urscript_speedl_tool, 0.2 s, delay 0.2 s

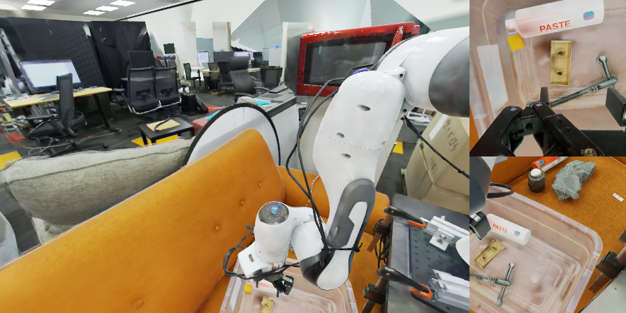R 83 674 319, 1 100 1, 90 -1 -43, 62. Camera 846, -2 49 87, 100 3 0

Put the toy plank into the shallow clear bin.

speedl(in_tool([0.000, 0.001, 0.002, 0.00, 0.00, 0.00]), a=5)
rq_move(72)
